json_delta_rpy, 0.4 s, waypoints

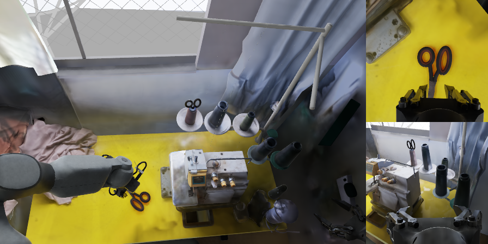R 295 -560 359, 71 42 -57, 51 -86 0, 89. L 439 101 66, 2 -8 -100, -82 57 -6, 37. Camera 152 -2 1191, 48 -11 -87, -5 -99 10

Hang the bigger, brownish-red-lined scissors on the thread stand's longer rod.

{"left": {"position": {"x": 4.6, "y": -11.0, "z": -55.7}, "rotation": {"roll": 4.5, "pitch": 1.1, "yaw": -5.2}, "grip": 0.40}}
